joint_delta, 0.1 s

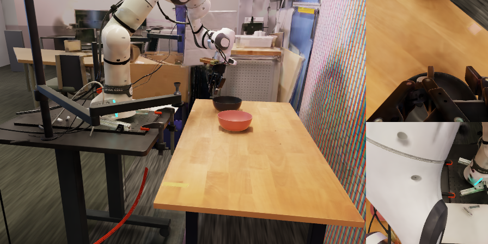R joints 30 38 22 -104 -14 124 17, 369 439 118, -20 -19 -96, -67 75 -1, 43. Camera 569 -1275 553, -20 92 -34, 98 21 0

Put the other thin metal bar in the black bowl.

R482327551249450593405513
